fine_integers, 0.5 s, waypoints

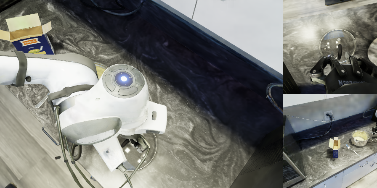R 667 -255 56, 0 0 -100, 21 98 0, 50. Camera 534 -402 722, 36 29 -89, 65 -76 1
66659,-25543,5617,3346,31236,-42,4960

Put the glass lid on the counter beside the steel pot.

66509,-25339,14854,3377,31275,12,4997
